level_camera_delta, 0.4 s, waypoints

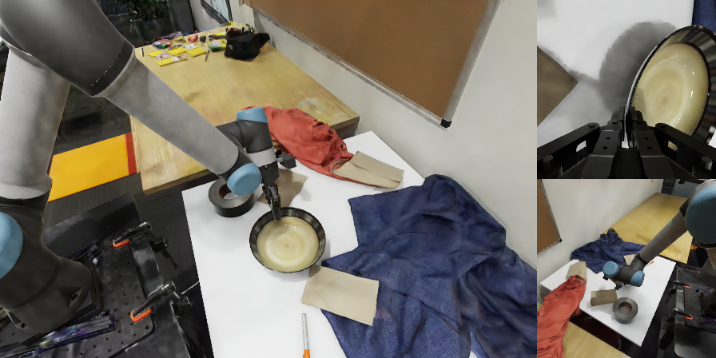R -43 660 505, 15 86 -48, 25 -50 -83, 5. Camera 711, -7 71 70, 100 10 0

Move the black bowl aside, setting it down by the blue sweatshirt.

R499460500500500500495
